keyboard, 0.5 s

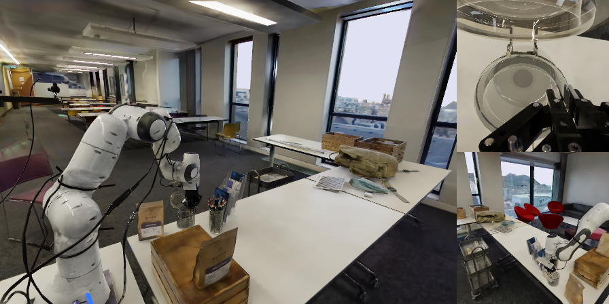R -184 648 1118, 0 100 -1, 69 0 72, 11. Camera 717, 1 26 97, 100 -3 0

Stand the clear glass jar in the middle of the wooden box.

> r38 x11
